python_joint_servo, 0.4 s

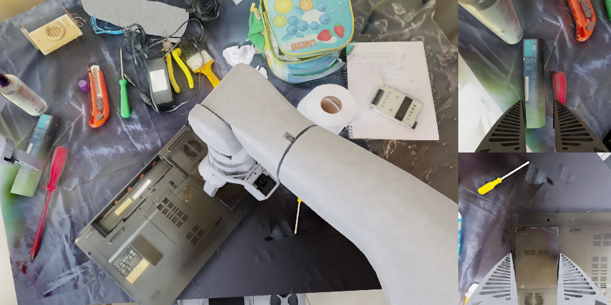R joints 37 6 -135 -53 -54 66 -9, 531 3 63, 2 1 -100, -74 68 -1, 86. L joints -13 37 88 -38 -22 75 -66, 573 449 58, -1 0 -100, -24 -97 0, 56. Camera 378 29 781, 28 -5 -96, -3 -100 4
right.servo_j([0.650, 0.113, -2.358, -0.925, -0.947, 1.152, -0.149])
right.gripper.move(0.086)
left.servo_j([-0.220, 0.654, 1.542, -0.667, -0.381, 1.314, -1.153])
left.gripper.move(0.056)

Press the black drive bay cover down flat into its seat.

right.servo_j([0.651, 0.112, -2.354, -0.925, -0.948, 1.150, -0.151])
right.gripper.move(0.085)
left.gripper.move(0.057)
